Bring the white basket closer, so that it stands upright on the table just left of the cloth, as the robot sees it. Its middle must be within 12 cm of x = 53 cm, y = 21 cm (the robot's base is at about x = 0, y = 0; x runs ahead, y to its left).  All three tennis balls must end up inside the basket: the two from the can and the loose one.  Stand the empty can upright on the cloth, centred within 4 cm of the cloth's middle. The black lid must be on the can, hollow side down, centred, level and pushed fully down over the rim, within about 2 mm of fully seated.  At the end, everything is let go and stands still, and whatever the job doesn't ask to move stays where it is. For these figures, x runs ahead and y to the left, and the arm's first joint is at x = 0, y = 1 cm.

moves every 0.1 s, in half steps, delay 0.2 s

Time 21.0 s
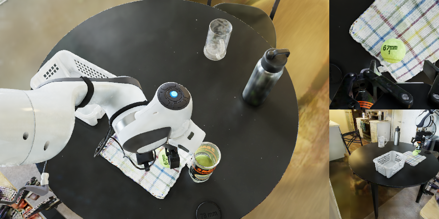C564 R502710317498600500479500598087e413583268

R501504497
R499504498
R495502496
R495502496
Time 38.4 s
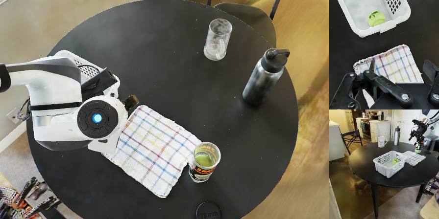C564 R464688338492587549583479552087e385570250

R544516407526528507500
R543518408527528509500
R544520410528528510500
R545524411527528511500
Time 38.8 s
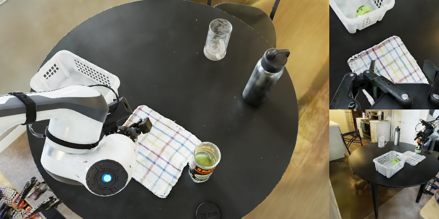C564 R474689324498577564591475534087e387570247

R548528412525528512500
R550530415525528512500
R555530419525528512500
R561530422526528514500
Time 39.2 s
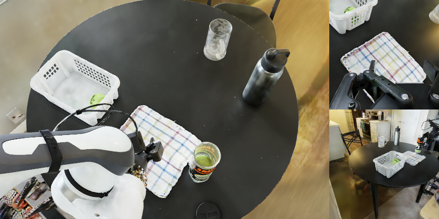C564 R481690314503567574595475518087e390570246

R567532423526526514500
R571534425526526514500
R572538427524528515500
R574540430524528515500
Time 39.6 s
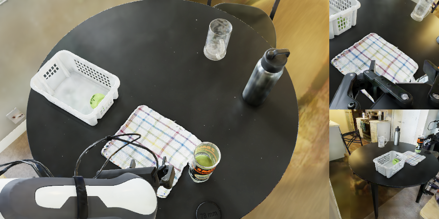C564 R490691304511554583598478501087e397572248

R573542433524526515500
R576542436524526515500
R578542437524526518500
R580548443524526518500
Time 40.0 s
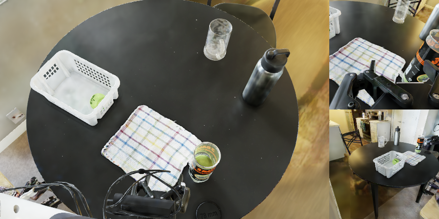C564 R501692295521541589597484485087e408577252

R575552451522524519500
R554548465516518518500
R539558479512512518500
R528558489509510518500
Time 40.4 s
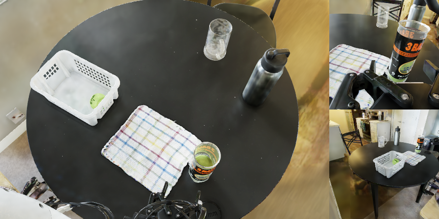C564 R515696286532529590595490470087e421584255

R523558492508508516500
R519554492508508516500
R511542491505506516500
R506538491504504514500
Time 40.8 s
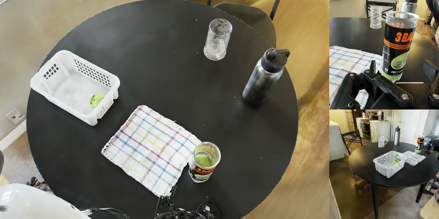C564 R519701286534526590594493466087e428589257

R501534494502504513500
R499534496502504513500
R498534497502504513500
R497536495502504513500
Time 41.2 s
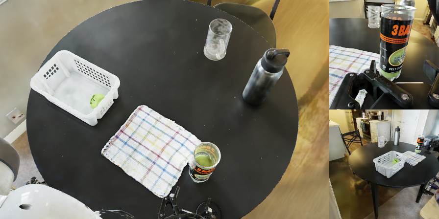C564 R521705286535525590594495465087e432593258

R497536495500504512500
R496530493500502512500
R494524494500502512500
R493520493501502509500
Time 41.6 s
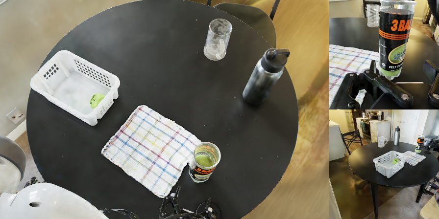C564 R522708286535525590593496464087e433595258

R492516491501502509500
R492516491501502509500
R492516491499502510500
R493514493499502510500
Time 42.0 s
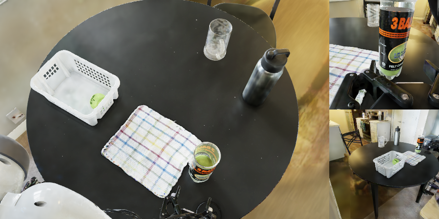C564 R522709286535524590593496465087e434596258

R492510495500502507500
R493506497499500506500
R494504499
R496502501
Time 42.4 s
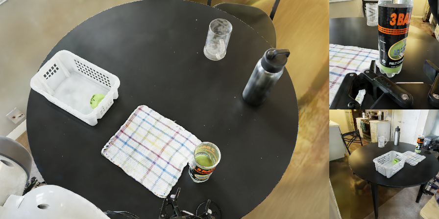C564 R522710285536525590593499463087e435596258

R496502501
R496500501
hold
hold
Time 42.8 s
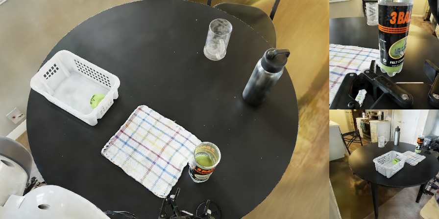C564 R521711285535525590593500464087e435596258

R500496500
R500494500
R500494500
R500494500
R498496501
hold
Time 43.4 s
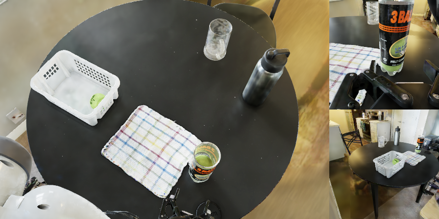C564 R521711285535526590593500464087e434596258

hold
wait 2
R503504515
R509508532
R519512555
